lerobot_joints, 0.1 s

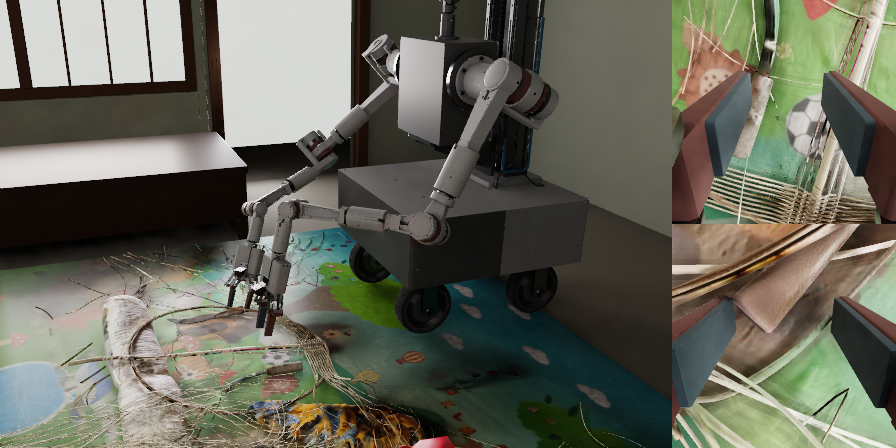R joints 137 -80 -143 -40 58 46 -30, 611 -136 18, 34 35 -87, 72 -70 0, 54. L joints -118 -87 143 -72 -12 81 -61, 609 214 128, 23 6 -97, 22 -98 -1, 40. Camera 941 1682 960, -32 -88 -34, -94 34 0
{"right_j1.pos": 136.8, "right_j2.pos": -79.8, "right_j3.pos": -143.3, "right_j4.pos": -40.4, "right_j5.pos": 58.3, "right_j6.pos": 46.5, "right_j7.pos": -30.4, "right_grip.pos": 69, "left_j1.pos": -118.3, "left_j2.pos": -86.6, "left_j3.pos": 143.1, "left_j4.pos": -72.2, "left_j5.pos": -12.1, "left_j6.pos": 81.3, "left_j7.pos": -61.4, "left_grip.pos": 51}

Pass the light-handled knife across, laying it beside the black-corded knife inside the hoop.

{"right_j1.pos": 136.7, "right_j2.pos": -79.6, "right_j3.pos": -143.2, "right_j4.pos": -40.7, "right_j5.pos": 57.6, "right_j6.pos": 46.4, "right_j7.pos": -29.1, "right_grip.pos": 69, "left_j1.pos": -118.5, "left_j2.pos": -86.5, "left_j3.pos": 143.2, "left_j4.pos": -72.0, "left_j5.pos": -12.1, "left_j6.pos": 81.3, "left_j7.pos": -61.1, "left_grip.pos": 54}
